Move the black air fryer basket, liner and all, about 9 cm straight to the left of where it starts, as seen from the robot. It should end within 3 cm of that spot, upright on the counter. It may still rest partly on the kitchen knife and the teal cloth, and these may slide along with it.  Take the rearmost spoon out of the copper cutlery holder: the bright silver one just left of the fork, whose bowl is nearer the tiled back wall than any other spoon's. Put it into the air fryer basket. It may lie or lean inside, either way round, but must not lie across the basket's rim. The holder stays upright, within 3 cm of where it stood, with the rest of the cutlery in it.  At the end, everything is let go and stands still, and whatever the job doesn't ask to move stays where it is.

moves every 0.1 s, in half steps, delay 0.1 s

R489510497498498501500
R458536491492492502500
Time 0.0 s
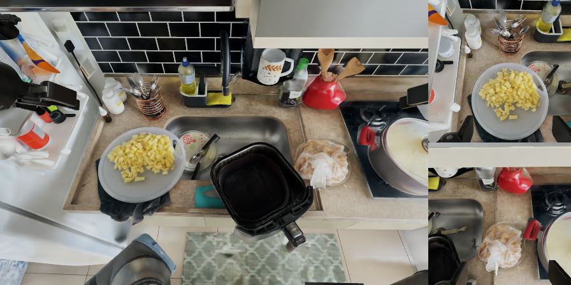C557 R601580326498587549600501501088 L423586329503588547600497498087

R414576476484482504500
R368622454473472505500
R328666423464462506500
R358640432468468504500
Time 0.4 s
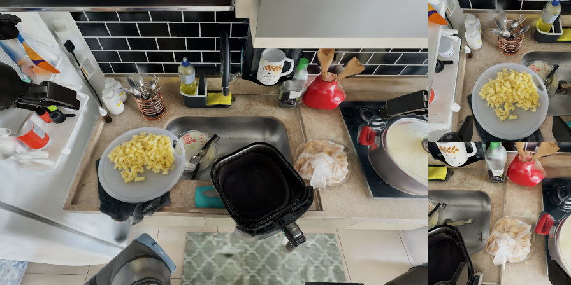C557 R592588323494590544600503507088 L423586329503588547600497498087

R345664405464464501500
R346682377459460495500
R379648395466468496500
R382666368463464491500
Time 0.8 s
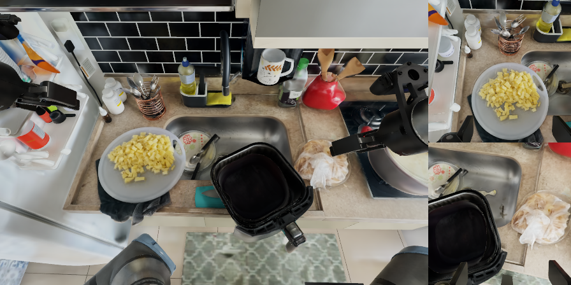C557 R573608313487595528597506522088 L423586329503588547600497498087

R398674351461462487500
R412682336460460481500
R440644369469468485500
R459634374473470483500
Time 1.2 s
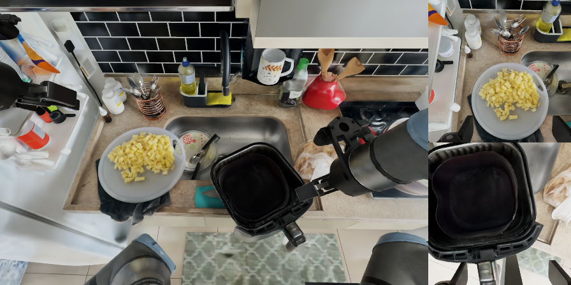C557 R559628296489599511593507536088 L423586329503588547600497498087

R475612393479474482500
R485590415482480485500
R492562440489486488500
R496538463493492492500
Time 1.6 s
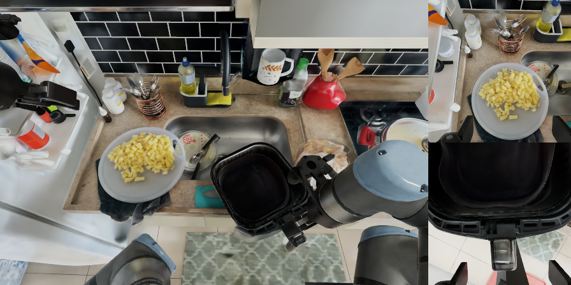C557 R555642283495600500589504546088 L423586329503588547600497498087

R498520480496496497500
R500510491
R502504495
hold
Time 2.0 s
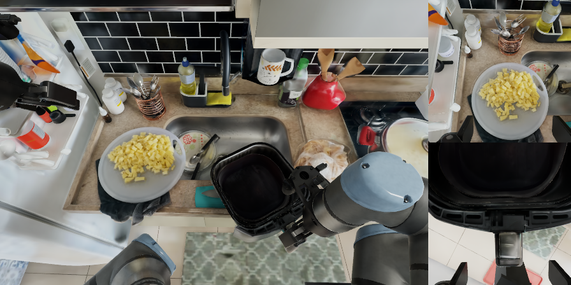C557 R555646279497600498588504548088 L423586329503588547600497498087

hold
hold
hold
hold
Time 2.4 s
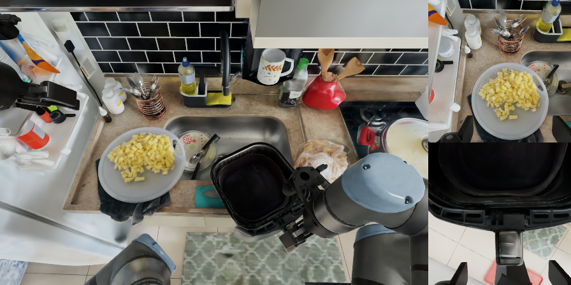C557 R555646279497600498588504548088 L423586329503588547600497498087

hold
R496524502
R496578502
R498630501500498500500
R504642498
R505614497
R505576497
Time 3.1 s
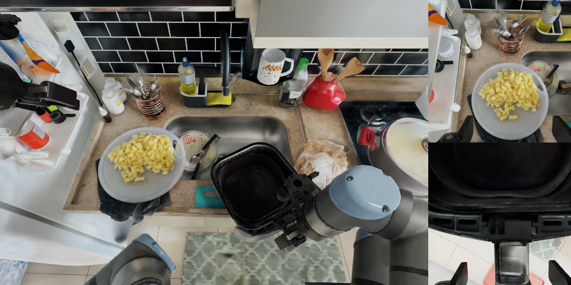C557 R555658279497600498588504548088 L423586329503588547600497498087

R505542497
R502522499
R502510499
R500506500
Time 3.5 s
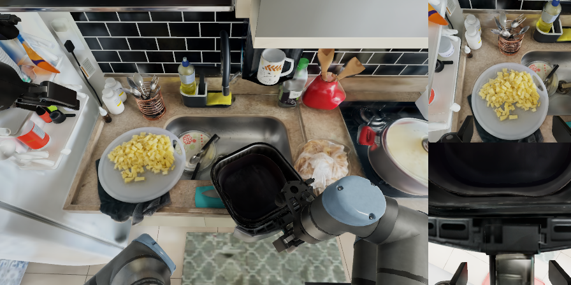C557 R555665279497600498587504548088 L423586329503588547600497498087

hold
hold
hold
hold
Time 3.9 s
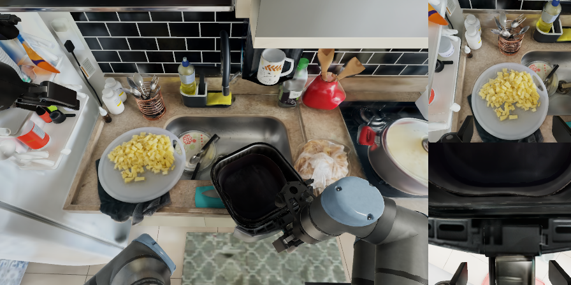C557 R555665279497600498587504549088 L423586329503588547600497498087

hold
R500498500500500500460 L500500500500500500460
R500498500500500500460 L500500500500500500460
R500498500500500500460 L500500500500500500460
hold
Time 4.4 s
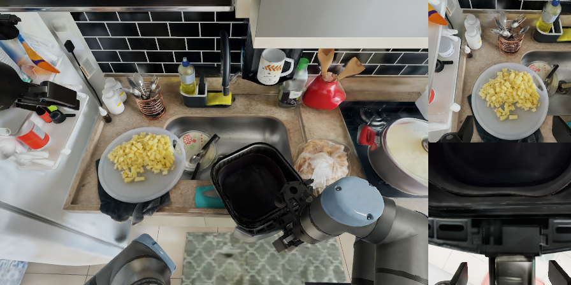C557 R556666279497600498587504549080 L423586329503588547600497498081

R500498500500500500460 L500500500500500500469
R500500500500500500460 L500500500500500500484
R500500500500500500460
R500500500500500500460
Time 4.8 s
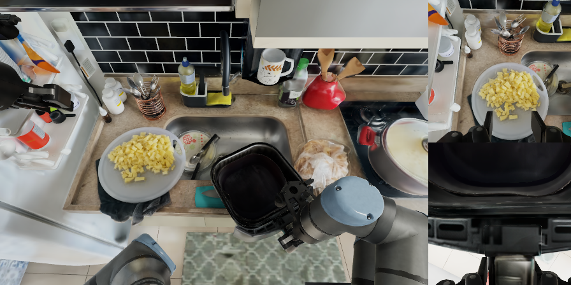C557 R556665279497600498587504549045 L423586329503588547600497498046

R500500500500500500460
R500500500500500500460
R500500500500500500460
hold
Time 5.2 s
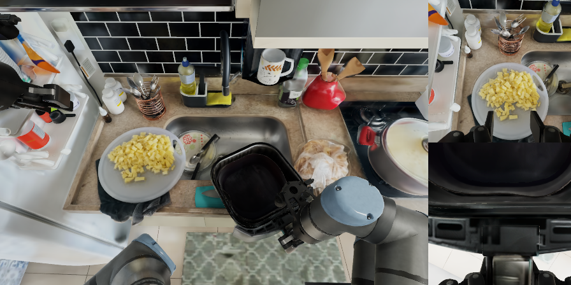C557 R555665279497600497587504549043 L423586329503588547600497498045

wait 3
R494498501
R488494500
R482492501
R478492501
R470492500
R466494500
R462496501
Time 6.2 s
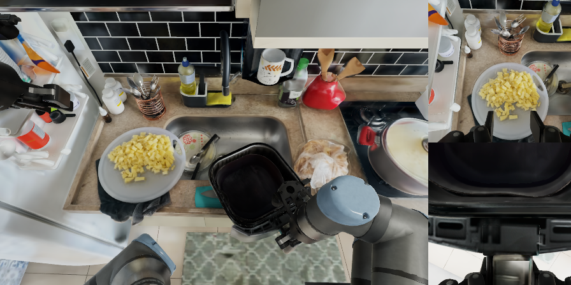C557 R553664279497600497587504549043 L423586329503588547600497498045

R457498501
R455498502
R454500500
R454500500
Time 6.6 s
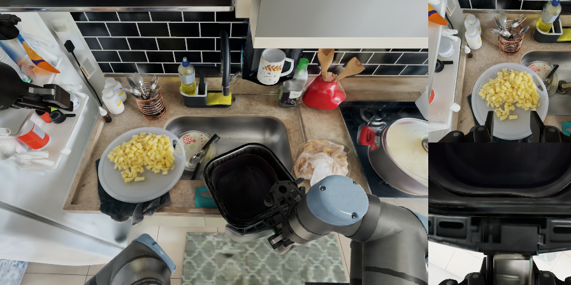C557 R549664279497600497587504549043 L423586329503588547600497498045

R454500500
R463500500
R466500500
R469500501
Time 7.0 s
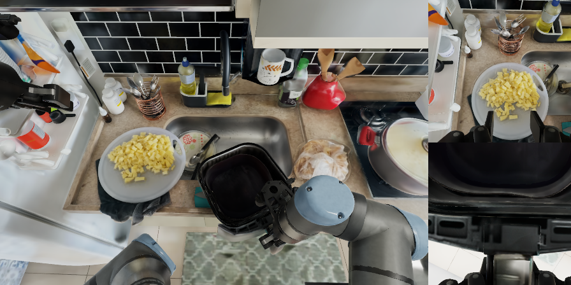C557 R544664279497600497587504549043 L423586329503588547600497498045

R470500500
R470500500
R473500501
R475500500
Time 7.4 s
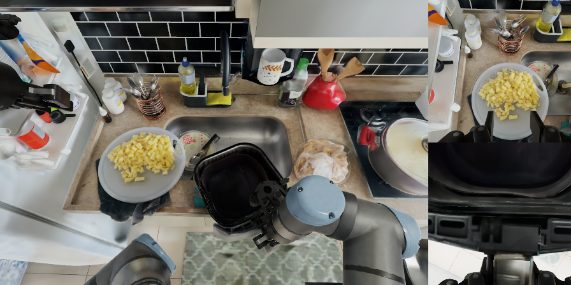C557 R540664279497600497587504549043 L423586329503588547600497498045

R478500501
R478500501
R479500500
R479500500
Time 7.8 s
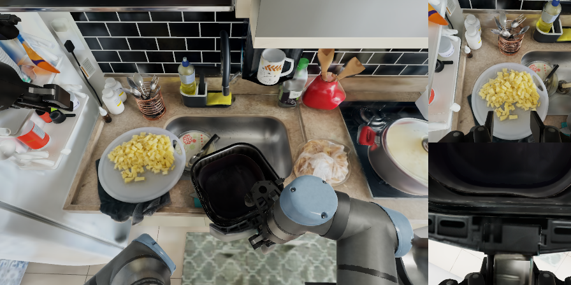C557 R537664279497600497587504549043 L423586329503588547600497498045

R482502501
R484502500
R487502501
R488500500
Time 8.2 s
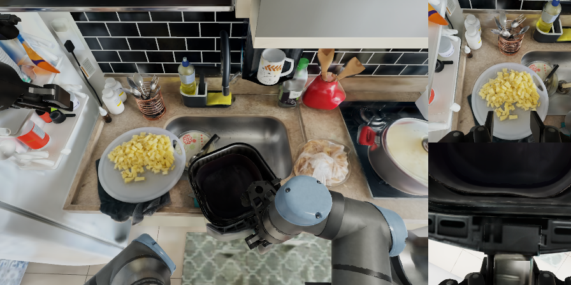C557 R536664279497600497587504549043 L423586329503588547600497498045

R488500500
R488500500
R489500501
R489502501
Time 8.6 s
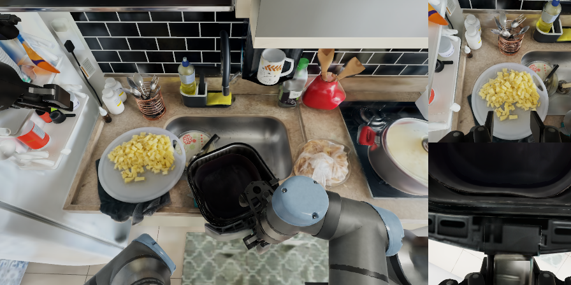C557 R534664279497600497587504549043 L423586329503588547600497498045

R489502501
R489502501
R491502500
R490502499
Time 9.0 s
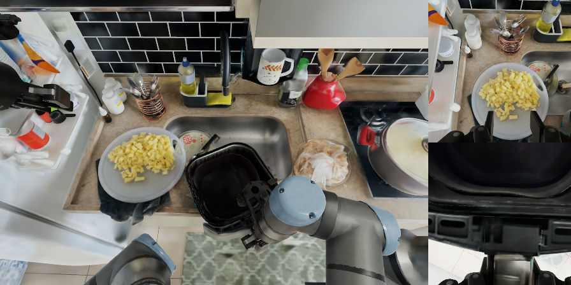C557 R533665279497600497587504549043 L423586329503588547600497498045

R490502499
R490502499
R491500500
R493500499
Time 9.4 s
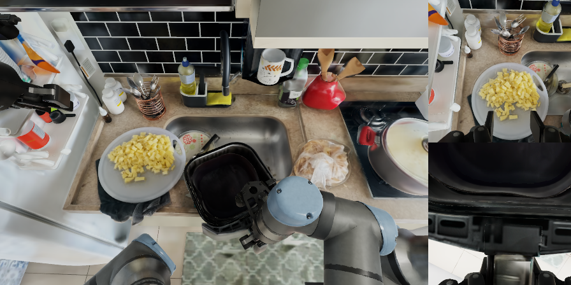C557 R532665279497600498587504549043 L423586329503588547600497498045

R494500501
R496500500
hold
R498500501500500500540
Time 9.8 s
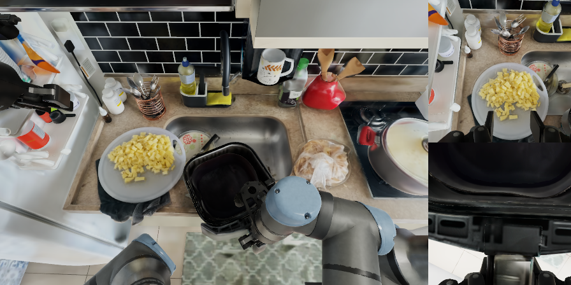C557 R532665279497600498587504549043 L423586329503588547600497498045

R498500501500500500540
R500498500500500500540
R500498500500500500540
R502496499500500500537
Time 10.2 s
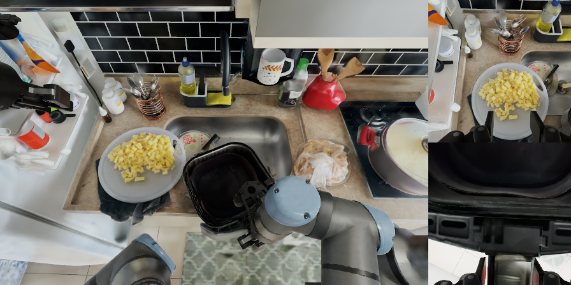C557 R531665279497600498587504549065 L423586329503588547600497498045

R502494499502500499523
R505482497502500499508
R506472494
R509464491
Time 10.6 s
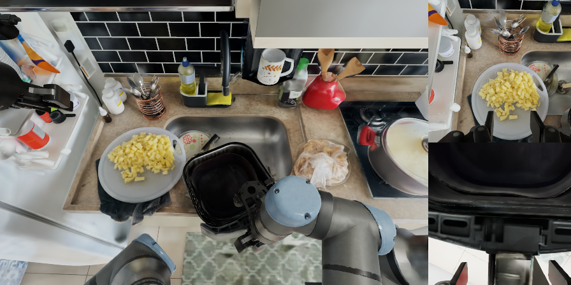C557 R531664278497600498587504549087 L423586329503588547600497498045

R510458490
R510454490
R509458491
R508468493
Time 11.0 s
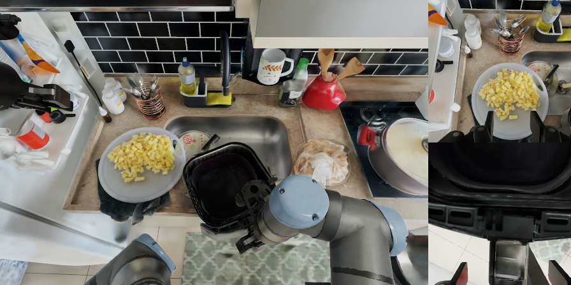C557 R532659277497600498587503549087 L423586329503588547600497498045

R504480495
R504490498
R504496498
hold
